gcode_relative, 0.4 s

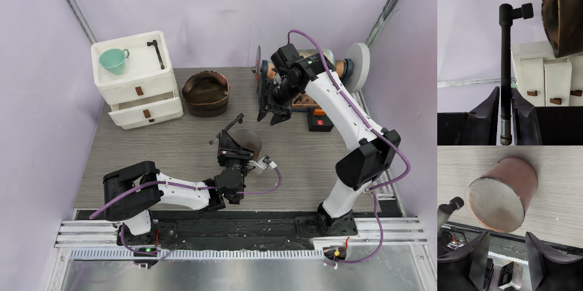R 297 -115 232, 23 30 -93, -11 -94 -33, 42. L 243 20 230, 99 -11 3, 5 17 -98, 11. Camera -175 30 909, 49 2 -87, -4 -100 -4

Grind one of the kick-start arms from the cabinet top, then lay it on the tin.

T1 G91 G1 X-12.1 Y33.7 Z13.2 A3.7 B6.1 C-12.9 S41.6
T2 G91 G1 X0.2 Y1.2 Z0.0 A-0.1 B0.1 C0.5 S0.0
